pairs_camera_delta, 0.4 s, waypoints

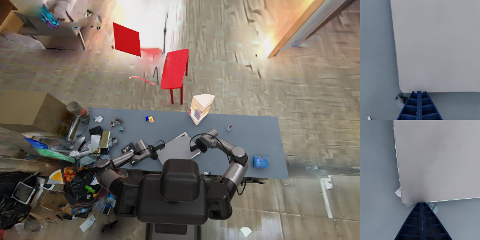R 162 241 1379, -16 46 87, -52 -79 33, 0. L -209 289 1370, 17 28 94, 53 78 -33, 0. Camera 1395, 0 -38 -92

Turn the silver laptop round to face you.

R: position x=-4 y=+26 z=-10 rotation rx=-0.3 ry=+1.5 rz=+5.9 | L: position x=+10 y=-27 z=+5 rotation rx=+1.0 ry=+3.3 rz=+5.7
